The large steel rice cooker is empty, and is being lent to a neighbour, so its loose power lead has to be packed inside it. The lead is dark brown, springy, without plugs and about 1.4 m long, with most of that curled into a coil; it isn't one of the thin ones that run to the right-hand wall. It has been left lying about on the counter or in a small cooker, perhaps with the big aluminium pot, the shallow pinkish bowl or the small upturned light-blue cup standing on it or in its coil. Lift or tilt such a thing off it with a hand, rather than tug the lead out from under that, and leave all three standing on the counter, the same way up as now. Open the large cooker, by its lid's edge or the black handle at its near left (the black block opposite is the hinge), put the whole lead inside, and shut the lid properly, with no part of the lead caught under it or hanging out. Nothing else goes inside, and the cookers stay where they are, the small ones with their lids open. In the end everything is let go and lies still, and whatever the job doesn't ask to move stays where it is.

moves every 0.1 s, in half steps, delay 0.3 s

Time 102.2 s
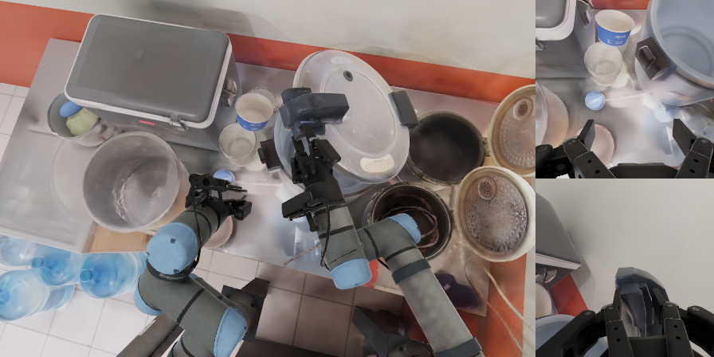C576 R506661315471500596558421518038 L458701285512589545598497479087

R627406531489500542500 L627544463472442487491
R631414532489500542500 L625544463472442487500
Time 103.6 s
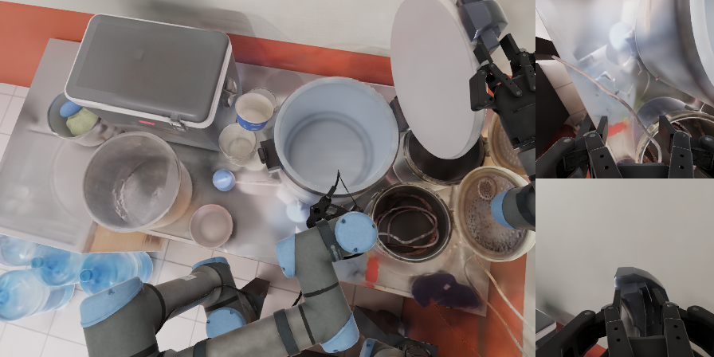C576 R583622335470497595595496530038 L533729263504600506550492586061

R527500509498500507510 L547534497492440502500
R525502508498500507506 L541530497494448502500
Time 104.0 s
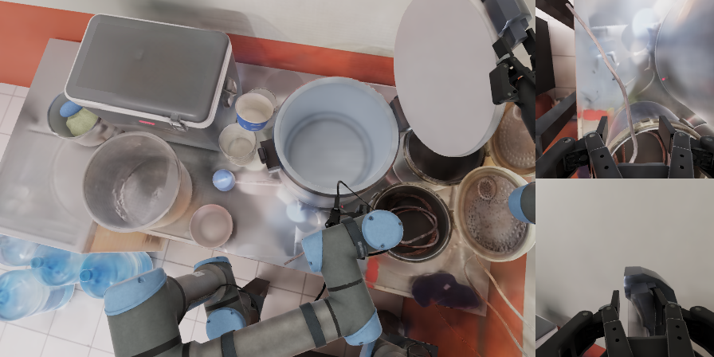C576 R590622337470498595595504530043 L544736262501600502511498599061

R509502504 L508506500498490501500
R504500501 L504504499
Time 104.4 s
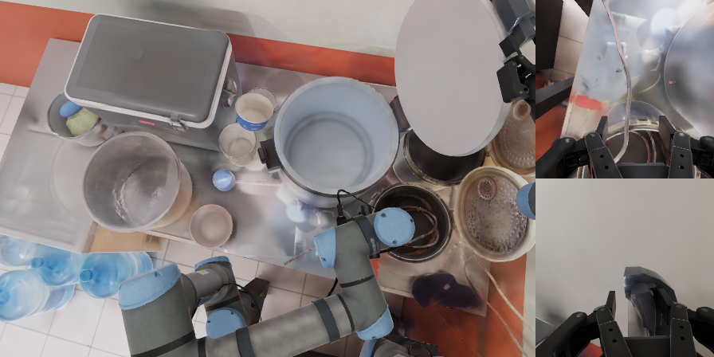C576 R594623338470497595595508530052 L548740262500600500489500599061

hold
L504522499500504500491
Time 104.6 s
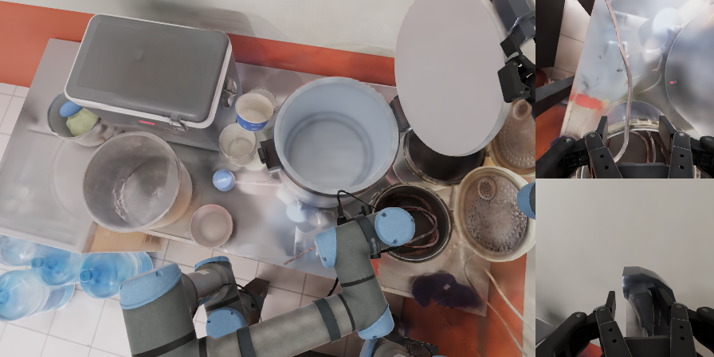C576 R594623338470497595595508530052 L549740262500600500488500599061

L506542498500508500491
L508570498500512500481
L510580497500512500489
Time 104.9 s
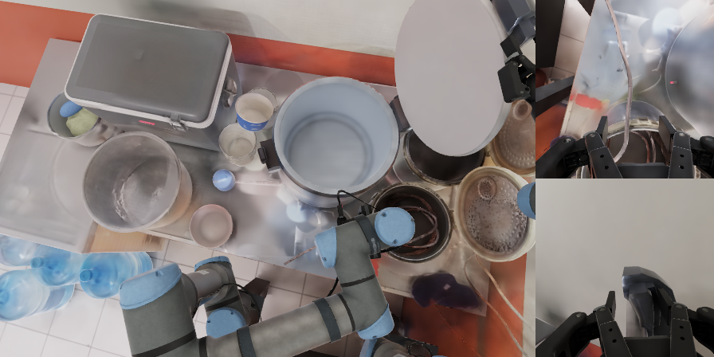C576 R594623338470497595595508530052 L549741262500600500488500599061

L508574498500508500489
L503558497
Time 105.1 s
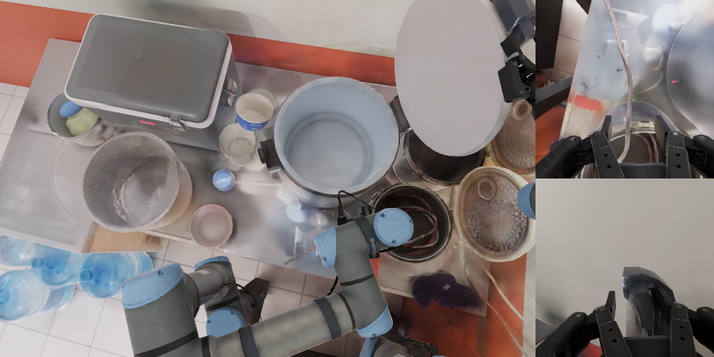C576 R594623338470497595595508530052 L549745262500600500491500600052

L501540498
L499534498
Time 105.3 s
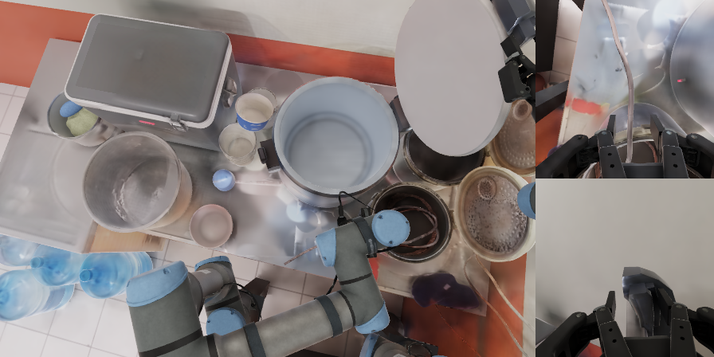C576 R594623338470497595595508530052 L550752262500600500494500600042

L502520499500502500460
L500510500500502500460
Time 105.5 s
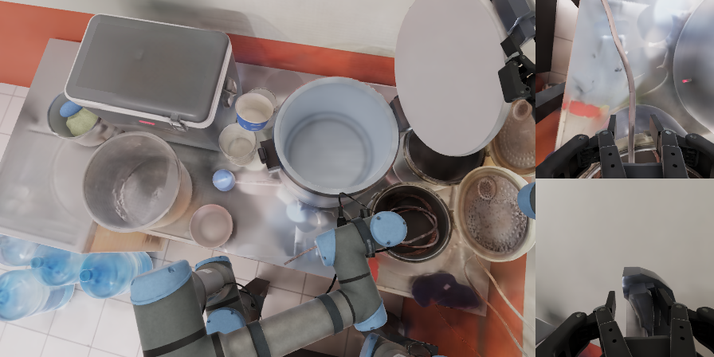C576 R594623338470497595595508530052 L550757262500600500495500600041

L500502500500502500460
L499502498500500500477
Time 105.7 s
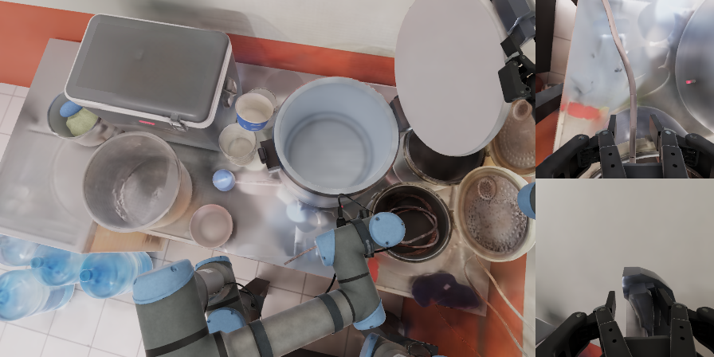C576 R594623338470497595595508530052 L550760262500600500495500600040

L499502498500500500492
L500500500500500500492
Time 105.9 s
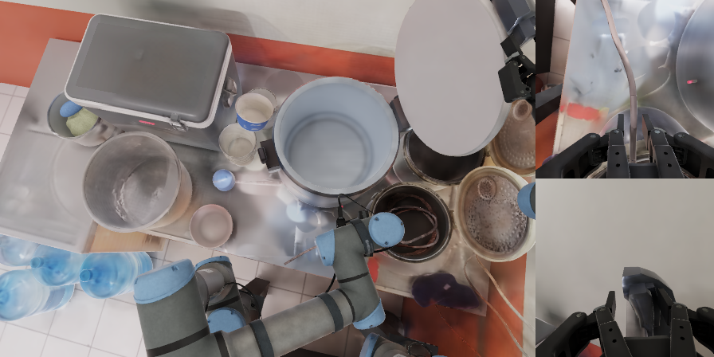C576 R594623338470497595595508530052 L551760262500600500496500600016

L500500500500500500492
hold
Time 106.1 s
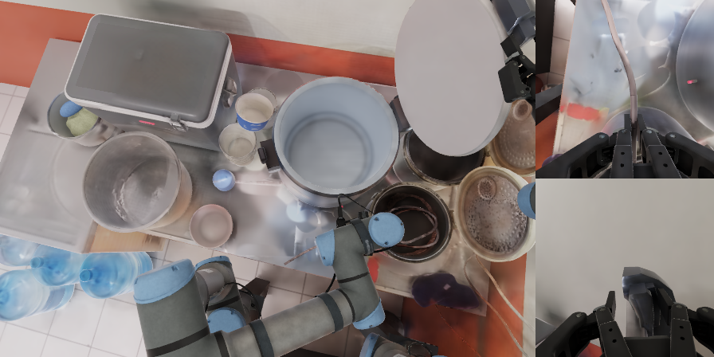C576 R594623338470497595595508530052 L551761261500600500496500600009

hold
hold
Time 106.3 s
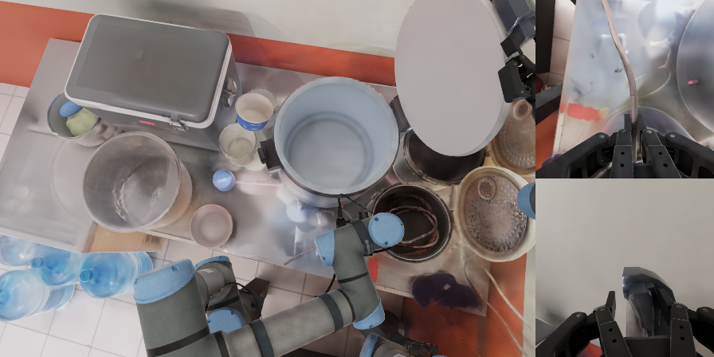C576 R594623338470497595595508530052 L550761261500600500495500600009

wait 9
L500480500
L500460500
L504420501500500494492
L509394502502500485492
L514362505503500474492
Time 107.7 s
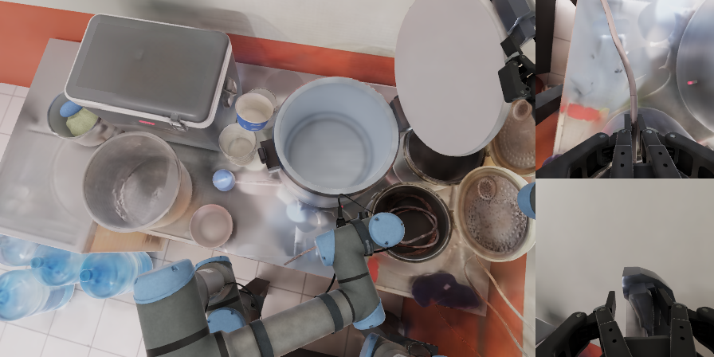C576 R594623338470497595595508530052 L550759261500600500495500600009

L518350503504500468492
L515342502502500464492
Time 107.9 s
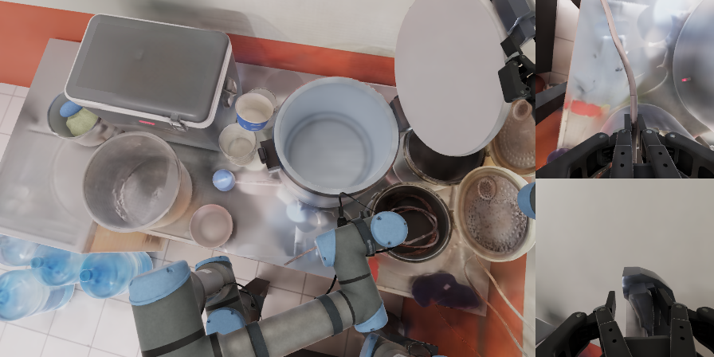C576 R594623338470497595595508530052 L551752261502600500495500600009

L511342501504502463492
L502340499504502463492
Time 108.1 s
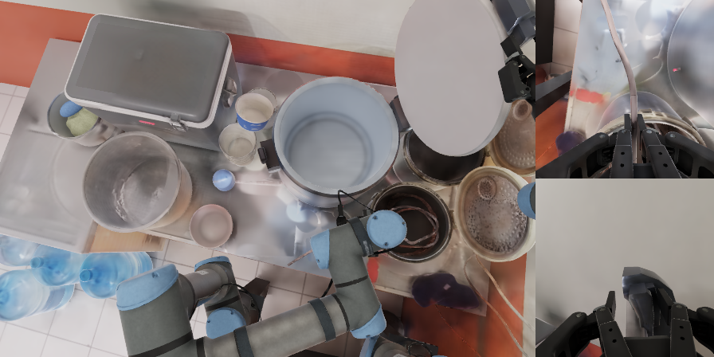C576 R594623338470497595595508530052 L552739262510599501495499600009

L497340497507502465492
L489340491505502465492
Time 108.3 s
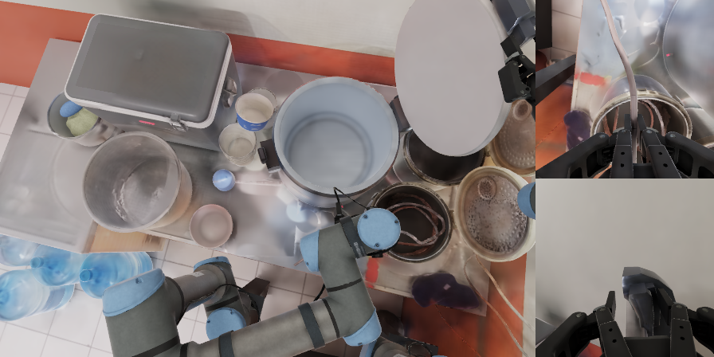C576 R594623338470497595595508530052 L554725262522598502495499600009

L485342490507502465492
L478342487507500465492
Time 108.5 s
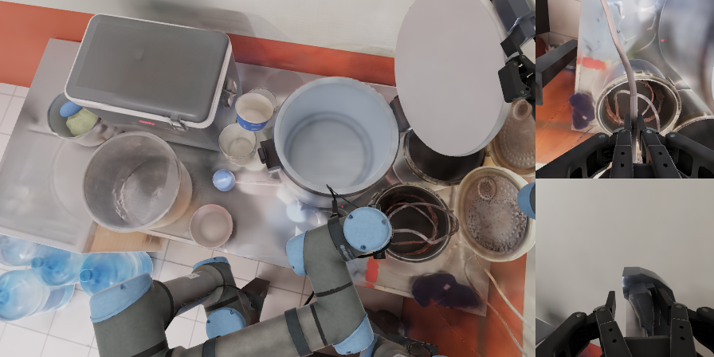C576 R594623338470497595595508530052 L554711261533594503496498600009

L474342489507498467492
L470342488507494467492
